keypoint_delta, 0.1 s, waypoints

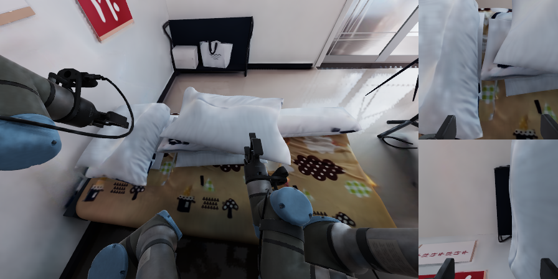R 135 456 356, 1 -3 100, -6 100 3, 87. L -340 337 347, 5 87 48, 100 0 -9, 88. Camera 907, -4 78 63, 100 5 0

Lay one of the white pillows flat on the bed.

R479522496502496500508505500
